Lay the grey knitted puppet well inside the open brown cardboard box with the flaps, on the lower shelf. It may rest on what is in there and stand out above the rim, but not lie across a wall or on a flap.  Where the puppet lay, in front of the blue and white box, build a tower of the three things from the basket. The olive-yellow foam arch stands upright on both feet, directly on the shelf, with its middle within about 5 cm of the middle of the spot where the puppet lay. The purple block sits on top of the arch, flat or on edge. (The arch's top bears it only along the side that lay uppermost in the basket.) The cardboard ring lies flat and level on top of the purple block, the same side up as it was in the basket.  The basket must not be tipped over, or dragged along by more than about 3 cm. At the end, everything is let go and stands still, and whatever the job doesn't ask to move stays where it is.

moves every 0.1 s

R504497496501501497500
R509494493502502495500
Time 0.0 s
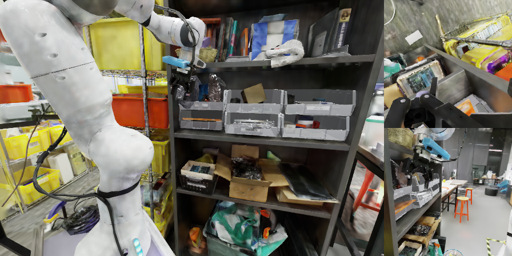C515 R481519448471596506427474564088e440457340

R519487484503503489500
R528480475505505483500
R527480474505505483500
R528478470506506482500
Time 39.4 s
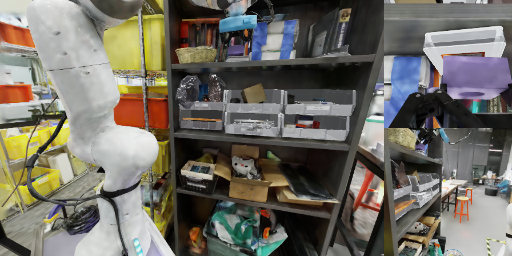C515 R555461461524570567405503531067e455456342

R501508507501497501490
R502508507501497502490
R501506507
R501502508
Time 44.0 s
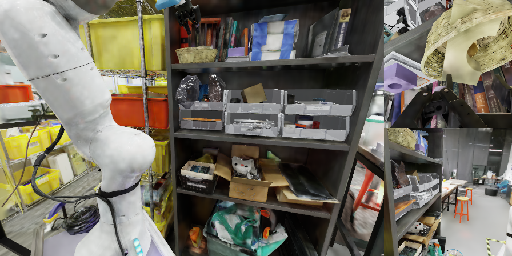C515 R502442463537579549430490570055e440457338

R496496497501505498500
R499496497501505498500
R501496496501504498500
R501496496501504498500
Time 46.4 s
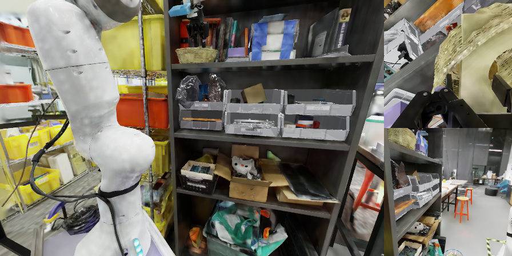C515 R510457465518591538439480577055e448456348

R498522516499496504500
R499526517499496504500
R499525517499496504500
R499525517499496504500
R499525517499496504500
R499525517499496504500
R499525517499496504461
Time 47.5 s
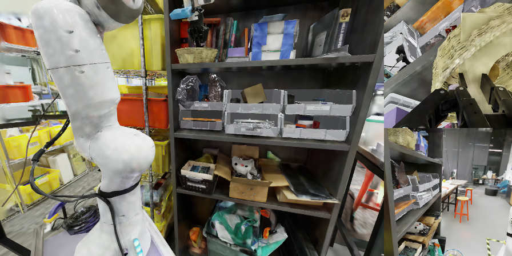C515 R510460467516591537439480577021e449456350

R498513510500496502491
R498509511501496502500
R498504511503497502500
R498491511506497501500
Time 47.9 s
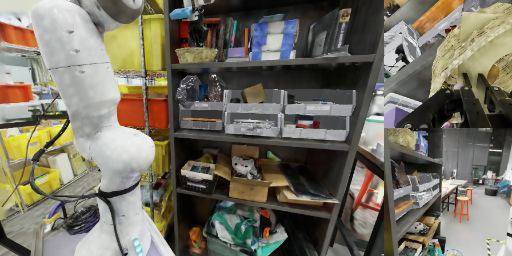C515 R510460467516591537439480576016e449456350

R499478512510497500500
R498462507515497498500
R497447499519497496500
R494437487522497495500
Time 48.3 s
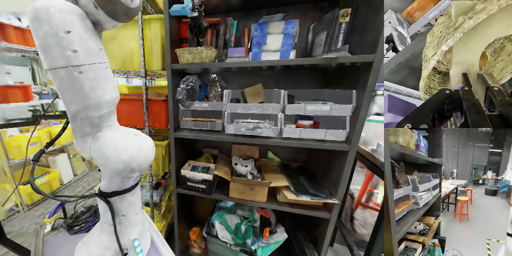C515 R510451469518586548437472573016e448456348

R492432478524498494500
R493450480519498495500
R494472485512498497500
R497490493507498499500
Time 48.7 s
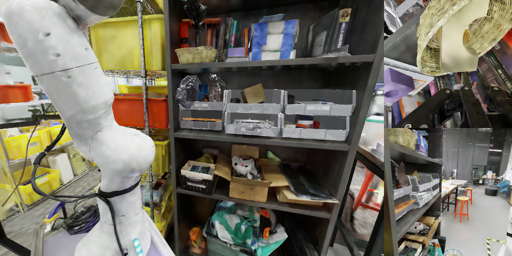C515 R508437464522577560436465568016e444456340

R500498500504498500500
R502499503504498500500
R502497502504498500500
R501496500503498500500
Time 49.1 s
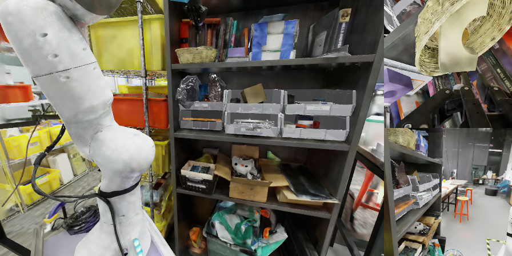C515 R508437465521576562435463567016e443456339

R500496498
R498497498
R498498499
R498500500
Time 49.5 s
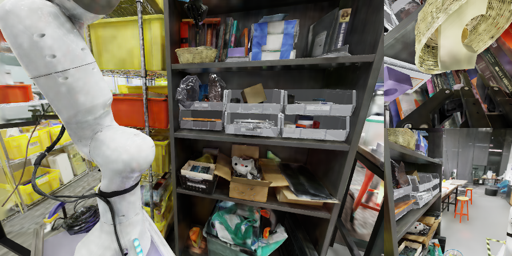C515 R508436464520575563435462566016e443456338

hold
R499501502
hold
hold
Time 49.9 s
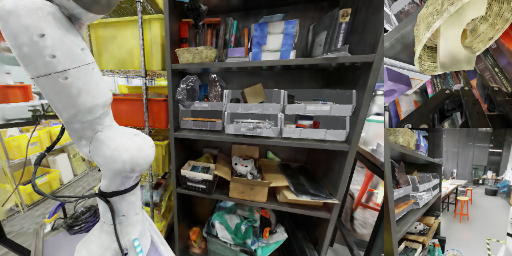C515 R508437464520575563434462565016e443456338

hold
hold
hold
R501505501498501500539
R502510502495501501539
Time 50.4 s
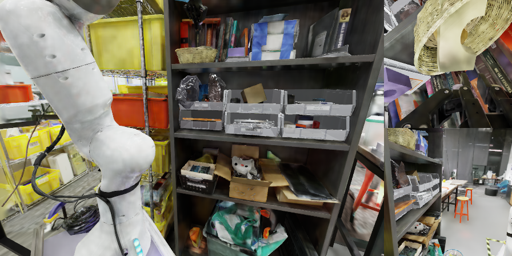C515 R508437464520575563434462565022e443456339

R503524505489501503537
R503536507483502505528
R504544508479502506519
R505542510479503505511
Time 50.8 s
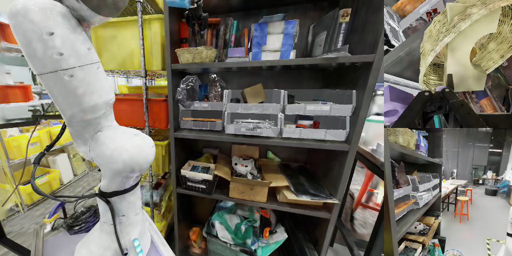C515 R508448466515583553435468569054e445456343

R506529508484504504500
R506523507488504502500
R505518505491504501500
R503514502493504500500
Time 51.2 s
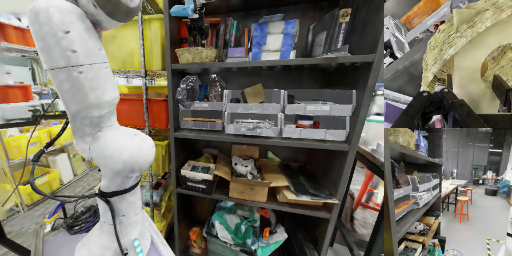C515 R509457469512589545436473572055e449456348

R502512501494504500500
R501511500495503500500
R501511499495503500500
R501511499495503499500
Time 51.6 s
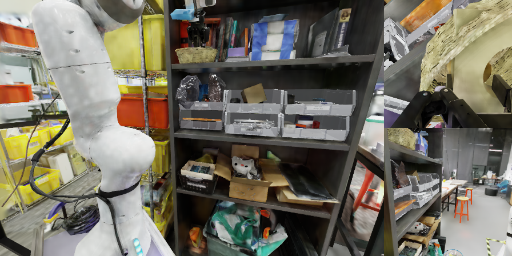C515 R509460471512590543436474573055e449456350

R501511499495503499500
R501511499496504499500
R502511499496504499500
R502508499497504499500
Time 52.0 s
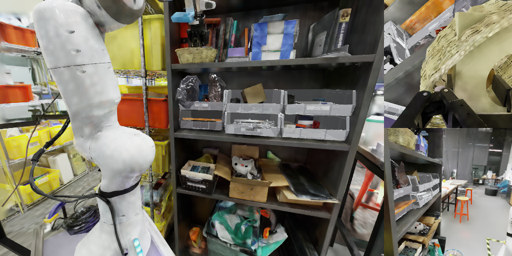C515 R509463471511591541437475573055e449456350

R502505499497504499500
R503502499498504498500
R502501499498504498500
R502501499498503498500
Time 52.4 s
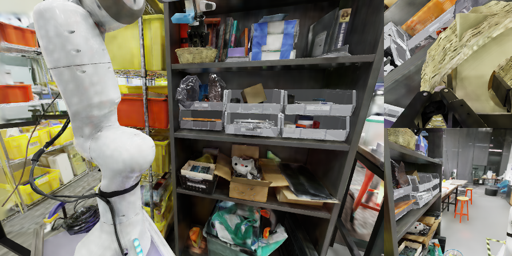C515 R509463471511591540437475573055e449456350

R502501499498503498461
R502500499498503499461
R502500499499502499463
R502500499499501500473
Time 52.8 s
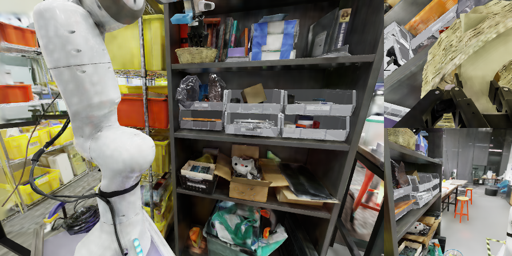C515 R510463471513591539438477575032e449456350

R501500499500500500482
R501500499500500500486
R501500499500500500486
R501500499500500500486
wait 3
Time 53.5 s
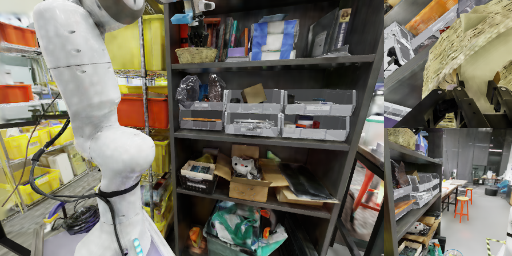C515 R510463471514591539439477575030e449456350

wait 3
R500495501
R500491502502500500490
R500478503504500499490
R500468505507500498490
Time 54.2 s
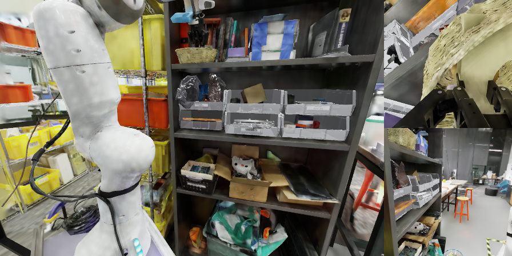C515 R510461471515590540438476575030e449456350

R498455501512500497490
R497446496516500496490
R494439487521499496490
R490435477524499496490
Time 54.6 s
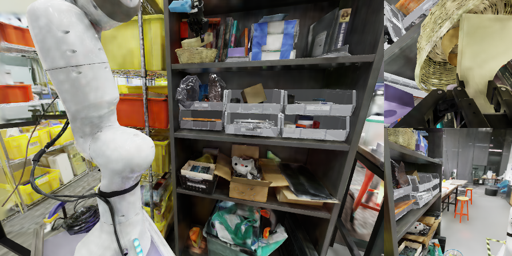C515 R510446470520583553438469572030e447456347

R491453479518498497490
R493476483511498498490
R496494492506497500490
R500503499504497501490
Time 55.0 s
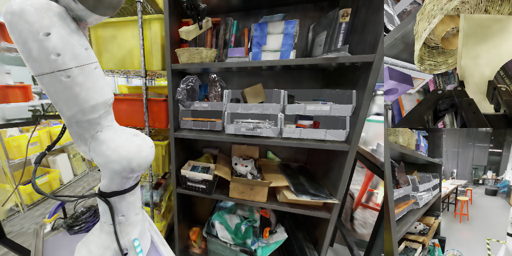C515 R508436465523576561437464569030e443456341

R501504502503497501490
R501503501503497501490
R500500499502498501490
R498499497
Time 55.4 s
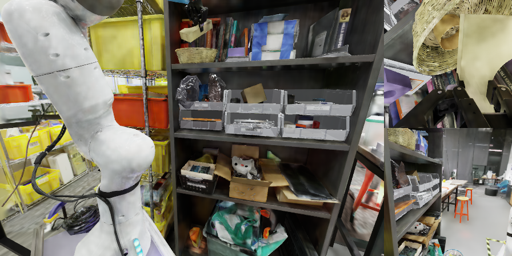C515 R509437466521575562436462567030e443456340

R497498497
R497498499
R498499500
hold
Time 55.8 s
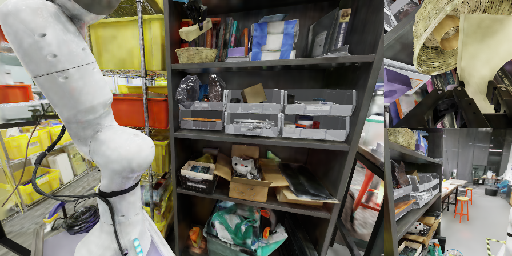C515 R508437465521575563436461566030e443456339

R500501502
R500501502
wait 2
R502500501
R502499501
R506499499500499497490
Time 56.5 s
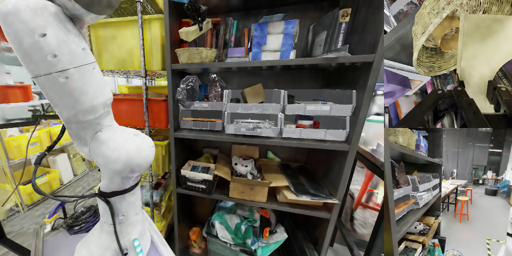C515 R508437465520575563436461566030e443456339

R509499498500498494490
R520498493499495488490
R528498487499492482490
R536498481498491477490
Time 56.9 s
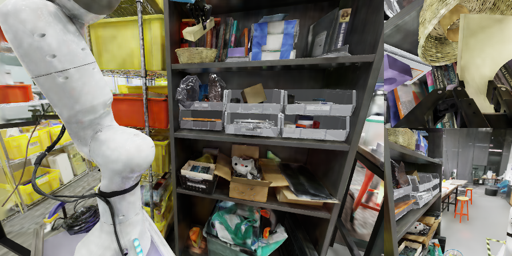C515 R514436464524572565428468562030e443456338

R539499477498490474490
R539499475497489472490
R537499474497489472490
R536500475497489472490
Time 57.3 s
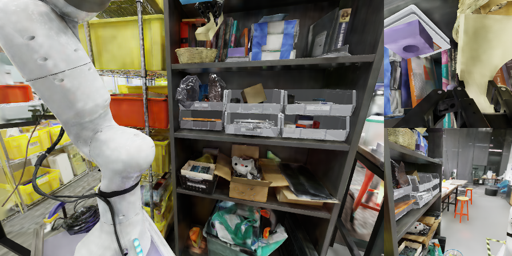C515 R527434459535565568416489554030e442457334

R535500476497488472490
R535502477497488472490
R534503478496488472490
R533504481496489471490
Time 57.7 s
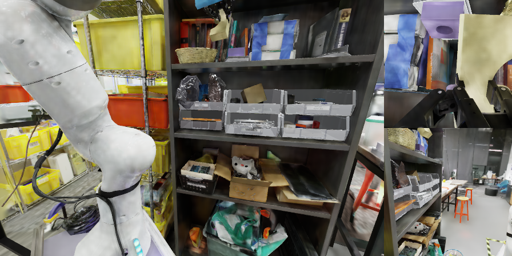C515 R539433453543555572411513543030e442458329

R532505483497488471490
R530506485497488472490
R529507487497488472490
R528508489497488472490
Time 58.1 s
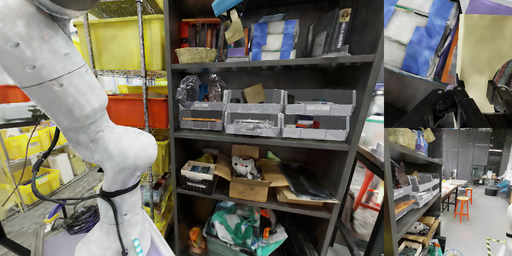C515 R551435449549543576414539533030e445458325

R526508491497487473490
R525509493498486473490
R525509495498486474490
R524510496499486473490
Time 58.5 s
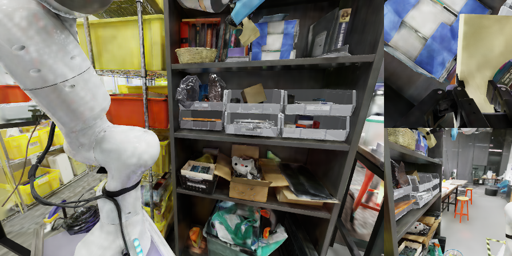C515 R562437447550532580425562522030e452459321

R524509497499486473490
R523509498499486473490
R523508498499485474490
R522507497499485474490
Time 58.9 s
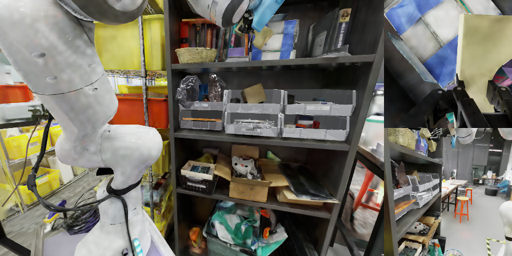C515 R572441446548521585442581513030e463463317

R522506497499485474490
R522505497500485474490
R523504497500484473490
R525502497500484472490
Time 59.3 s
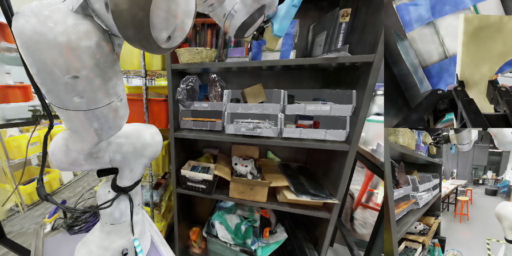C515 R581446446541512590463593504030e479470311

R526500497501484472490
R525507500500486474490
R522512504500488477490
R517515506499490481490
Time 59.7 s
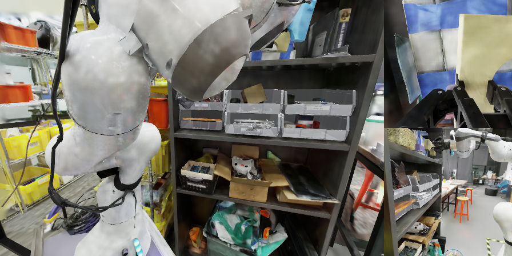C515 R589451446534505594487599500030e494481307

R510508505500493487490
R505506503500495491490
R503504502499497493490
R503505501499498494490
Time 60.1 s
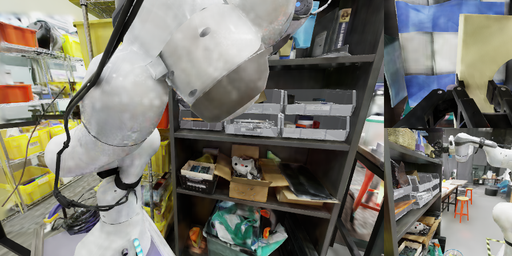C515 R592456447531503595495600499030e500487306

R502505501499498494490
R502505502499498495490
R501505501500499495490
R501505501500499496490
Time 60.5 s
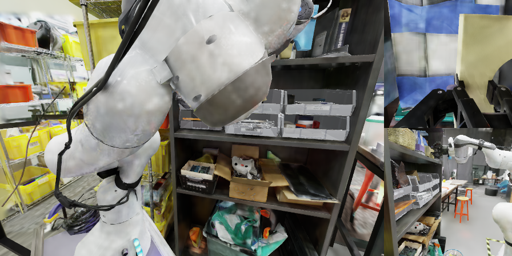C515 R593459448530504595497600497030e501489307

R501505501500499496490
R500503501500499496490
R500500500501499496490
R500500500501499497490
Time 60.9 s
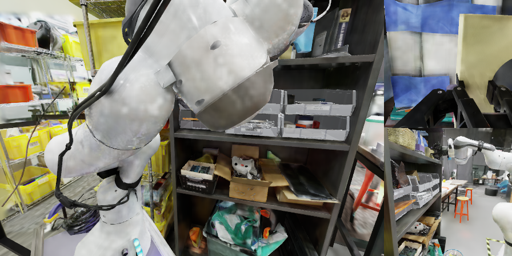C515 R593460448530503595499600497030e502490306

hold
hold
hold
hold
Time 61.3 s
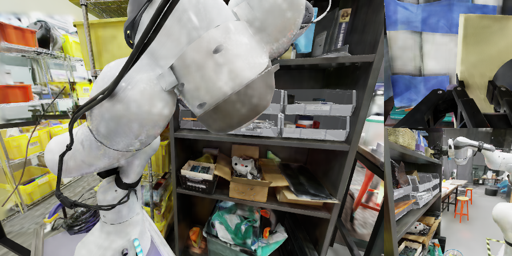C515 R593460449529503596500600497030e503491306

hold
hold
hold
hold
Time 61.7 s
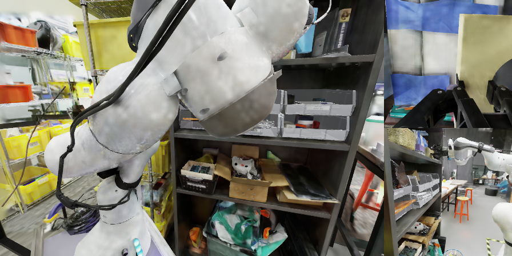C515 R593460449529502596501600498030e504492306

hold
hold
hold
R500499499499501500531
R500498499499501500531
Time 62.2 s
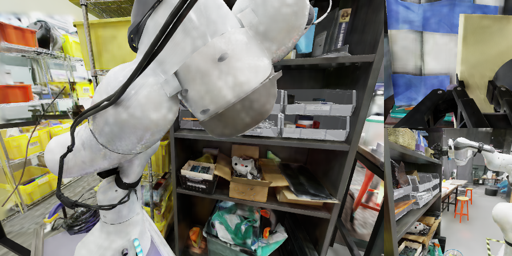C515 R593460448529502596501600498034e504492306

R500499499499501500531
R500499499499501500522
R498499495499500500514
R496499490499500500505
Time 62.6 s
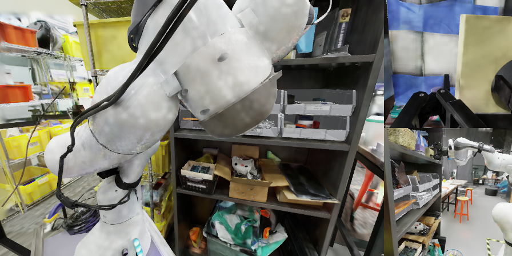C515 R593460448529502596502600498061e503492305

R492499476
R487500465
R477498463499501506527
R467497466500502512527
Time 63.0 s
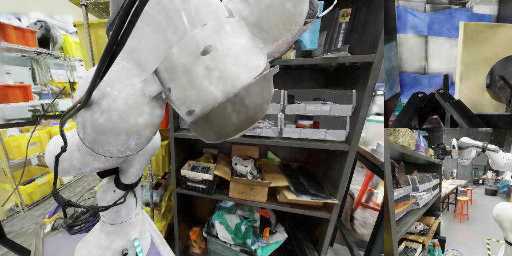C515 R592459440532502595501600498067e498491300

R457496476500503519526
R452496485499505524517
R453499493497507528508
R457501498496509530500
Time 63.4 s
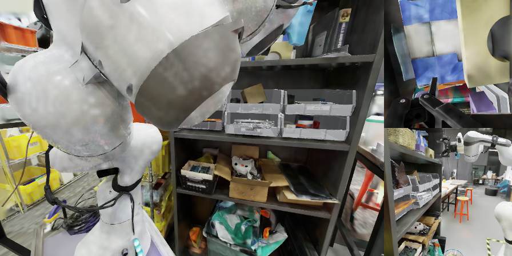C515 R579454434535506594481598501088e485485294

R465504503495510530500
R471507506495511531500
R478507508495511531500
R482507510496510531500
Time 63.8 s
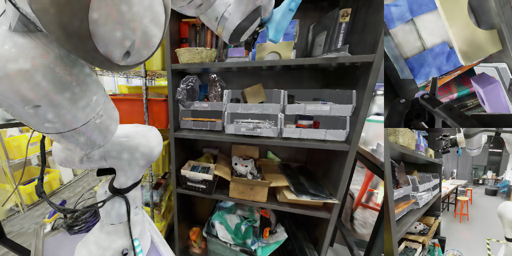C515 R569454435540518590455589502088e469473299

R485505512496510531500
R487503513497510530500
R488499513498510530500
R488497514498510530500
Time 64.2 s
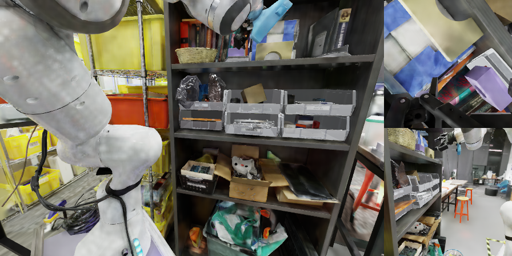C515 R564455438541532585432573506088e458466306

R488495514498510530500
R488494514498510530500
R488493514499510530500
R487493515499510530500
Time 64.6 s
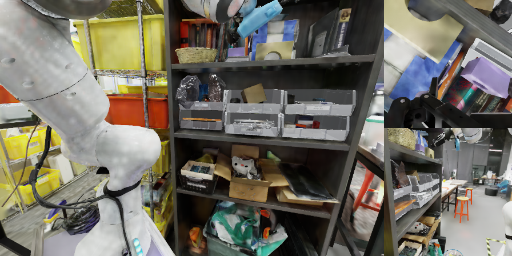C515 R560455442539544581415552513088e453462314

R486492515499510529500
R485492516499510529500
R489492512499507521500
R490492512500506520500
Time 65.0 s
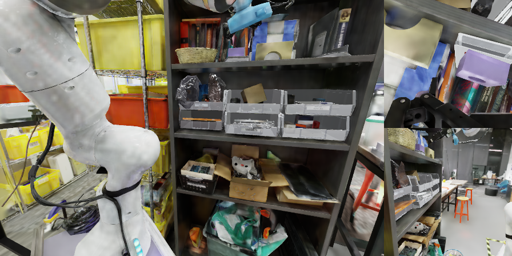C515 R557455445535553577407530521088e451460320

R490492511500505519500
R489492510500505519500
R490491508500503514500
R490491509500503513500
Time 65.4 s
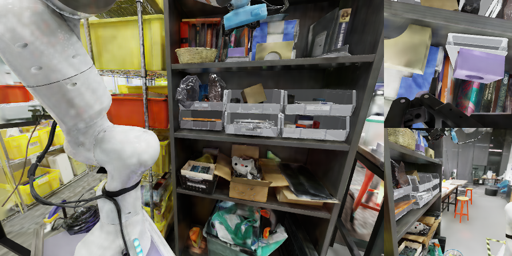C515 R555454447531558575405516526088e451459324

R489492509500503514500
R487492509500503515500
R487492509500503515500
R490492508500502511500
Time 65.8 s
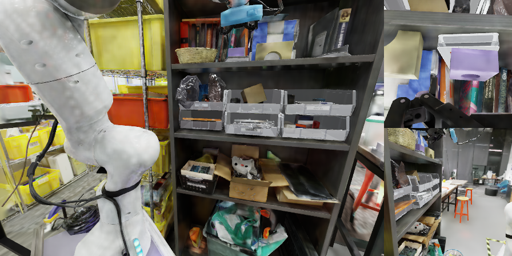C515 R553454448527562574405505530088e452458327

R492492506500500507500
R493492505500499505500
R493493504500499504500
R493493503500499504500
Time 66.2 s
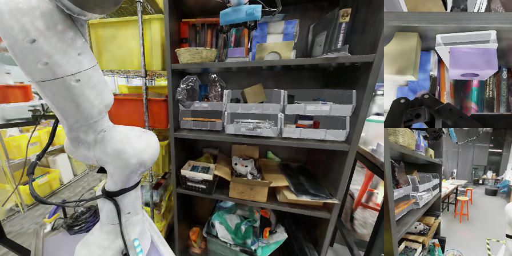C515 R553454449526563573405503531088e452458328

R493493503500498503500
R494494502
R497496502
R499498501
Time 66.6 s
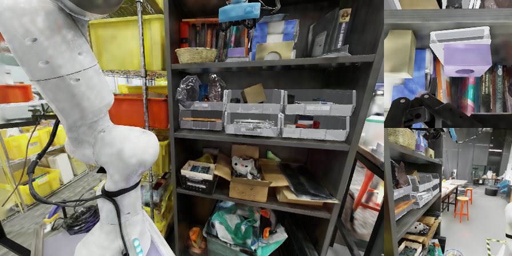C515 R551452450523563574405500530088e452457329

hold
hold
hold
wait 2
R501506505
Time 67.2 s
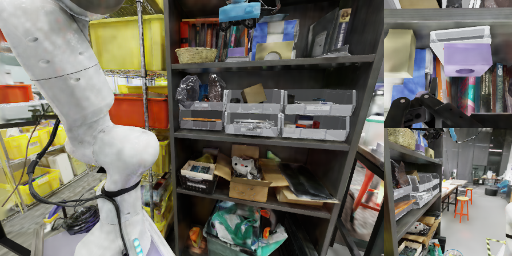C515 R552452450523563574405500530088e452457330

R503511511501500500500
R505516518
R507520522
R509521525
